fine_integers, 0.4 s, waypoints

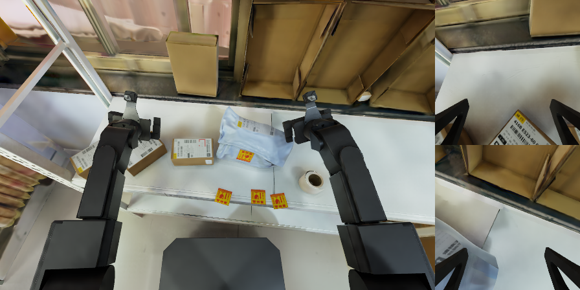R 592 -239 152, 78 6 -62, 22 -96 19, 91. L 606 268 142, 80 2 -59, -7 -99 -14, 99. Base. Camera 218 24 651, 50 0 -87, -1 -100 0
59165,-23924,15248,27317,4296,13321,9133,60635,26837,14170,-27191,1960,-13714,9942,0,0,0

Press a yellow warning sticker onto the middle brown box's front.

53189,-22110,14357,27254,10089,10463,8270,59049,26037,13986,-28700,5582,-11274,9942,-12,3,-3
